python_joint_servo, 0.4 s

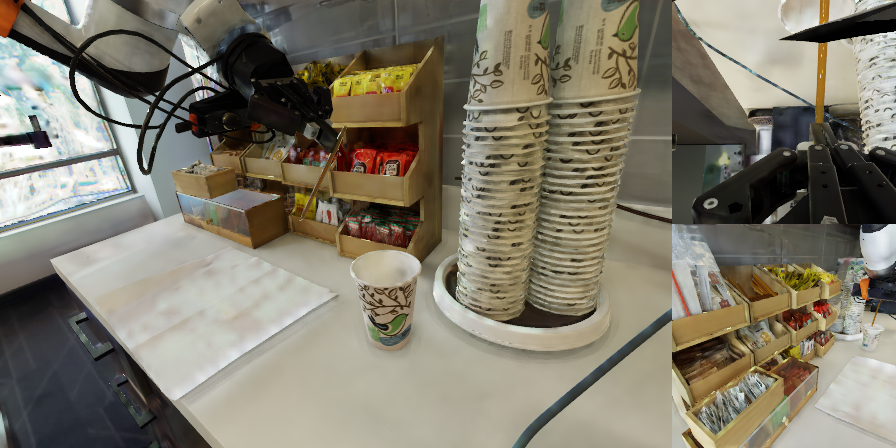R joints -40 -9 34 -125 -55 112 109, 504 -236 274, -1 -80 -60, 100 -1 -1, 2. Camera 213 -511 335, 66 64 -39, 66 -74 -11
arm.servo_j([-0.700, -0.148, 0.586, -2.174, -0.951, 1.960, 1.908])
arm.gripper.move(0.002)

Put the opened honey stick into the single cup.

arm.servo_j([-0.766, -0.062, 0.532, -2.149, -1.188, 2.026, 1.966])
arm.gripper.move(0.000)
